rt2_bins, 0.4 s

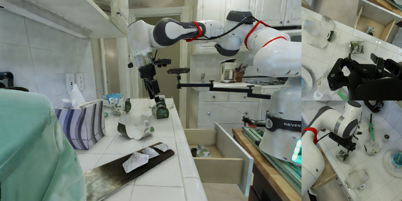R 486 -137 303, -22 -9 -97, -39 92 1, 78. Camera 428 550 450, 11 -97 -21, -99 -11 -2

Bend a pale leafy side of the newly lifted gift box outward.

0 128 128 128 128 127 128 32
